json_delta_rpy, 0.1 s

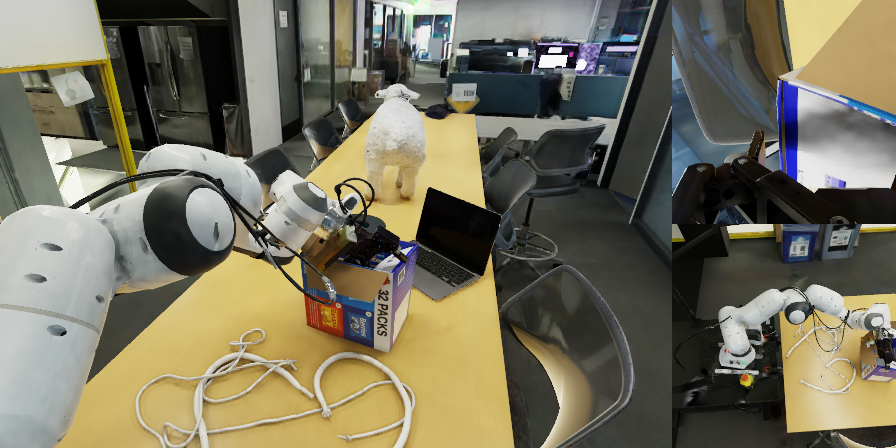R 791 -161 190, 11 -78 -61, 14 62 -77, 88. Camera -7 -272 706, 85 27 -44, 30 -95 -1

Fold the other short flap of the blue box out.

{}
